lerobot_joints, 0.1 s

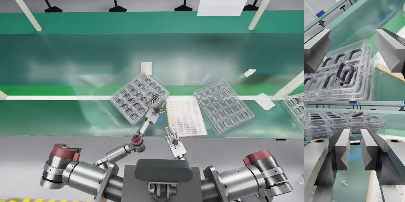R joints 89 -98 -133 -86 -90 37 88, 342 -52 90, 92 38 -9, 38 -93 0, 13. L joints 68 114 -52 -63 73 36 -43, 531 -6 160, 89 -42 -16, -44 -74 -51, 55. Camera -80 20 1209, 50 3 -87, 3 -100 -2
{"right_j1.pos": 88.6, "right_j2.pos": -98.2, "right_j3.pos": -133.3, "right_j4.pos": -86.2, "right_j5.pos": -89.8, "right_j6.pos": 37.1, "right_j7.pos": 87.8, "right_grip.pos": 16, "left_j1.pos": 67.8, "left_j2.pos": 113.8, "left_j3.pos": -51.8, "left_j4.pos": -63.1, "left_j5.pos": 73.0, "left_j6.pos": 36.1, "left_j7.pos": -43.2, "left_grip.pos": 67}

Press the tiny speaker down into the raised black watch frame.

{"right_j1.pos": 88.9, "right_j2.pos": -98.2, "right_j3.pos": -133.9, "right_j4.pos": -85.4, "right_j5.pos": -90.2, "right_j6.pos": 37.8, "right_j7.pos": 88.9, "right_grip.pos": 12, "left_j1.pos": 61.8, "left_j2.pos": 114.5, "left_j3.pos": -43.9, "left_j4.pos": -62.9, "left_j5.pos": 60.9, "left_j6.pos": 52.7, "left_j7.pos": -51.3, "left_grip.pos": 68}
